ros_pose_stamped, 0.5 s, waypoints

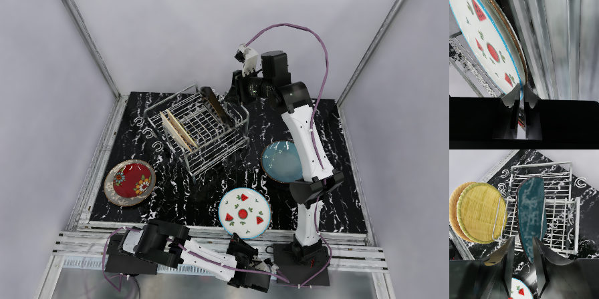R 417 -20 397, 50 74 -45, 73 -64 -24, 22. L 47 -65 40, 69 -19 -70, -64 29 -71, 4. Camera -144 -25 994, 51 2 -86, 5 -100 1
right_pose: {position: {x: 0.4167, y: -0.0198, z: 0.3966}, orientation: {x: -0.798, y: -0.295, z: -0.426, w: 0.308}}
right_gripper: {position: 0.0218}
left_pose: {position: {x: 0.0475, y: -0.0653, z: 0.0399}, orientation: {x: -0.518, y: 0.764, z: -0.293, w: 0.251}}
left_gripper: {position: 0.0036}

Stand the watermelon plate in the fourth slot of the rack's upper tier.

right_pose: {position: {x: 0.4165, y: -0.0198, z: 0.3968}, orientation: {x: -0.798, y: -0.295, z: -0.426, w: 0.308}}
right_gripper: {position: 0.0216}
left_pose: {position: {x: 0.0465, y: -0.0753, z: 0.0752}, orientation: {x: -0.523, y: 0.746, z: -0.331, w: 0.246}}
left_gripper: {position: 0.0000}
